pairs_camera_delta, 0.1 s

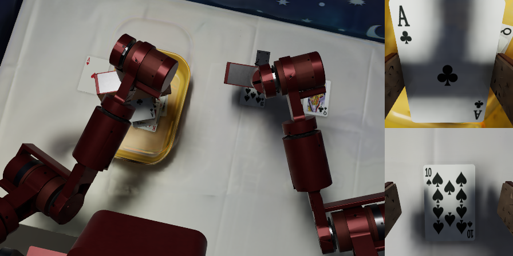R 142 -113 1202, 6 -12 99, 99 16 -4, 65. L -116 -63 1189, 0 23 97, 99 -16 4, 56. Camera 1208, 0 -23 -97

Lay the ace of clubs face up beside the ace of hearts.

R: grip=-1 | L: position x=-14 y=-3 z=-20 rotation rx=+0.1 ry=+0.7 rz=+2.8 grip=-5
